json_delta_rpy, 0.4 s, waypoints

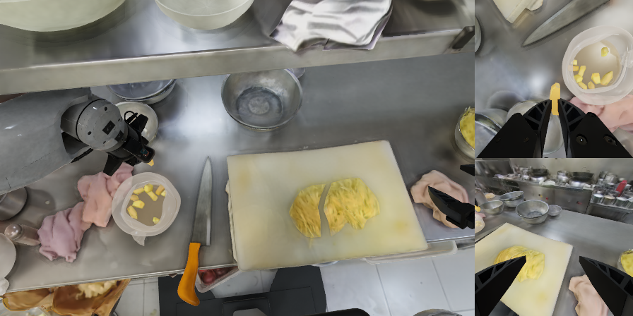R 259 -411 227, 75 32 -58, 40 -92 1, 89. L 445 229 116, 16 -9 -98, -81 56 -18, 16. Camera 110 29 773, 42 -5 -91, -12 -99 0

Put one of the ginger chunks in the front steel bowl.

{"left": {"position": {"x": 110.8, "y": 36.1, "z": -16.0}, "rotation": {"roll": -1.2, "pitch": -10.1, "yaw": 2.3}, "grip": 0.00}}
